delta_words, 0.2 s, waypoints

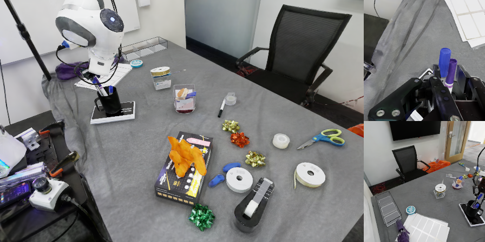R -386 414 761, -53 73 42, 63 2 77, 29. Camera 604, -3 67 74, 100 5 0

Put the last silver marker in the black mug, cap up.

R right 12 up 23 near 12 cw 1 tipright 1 open 1
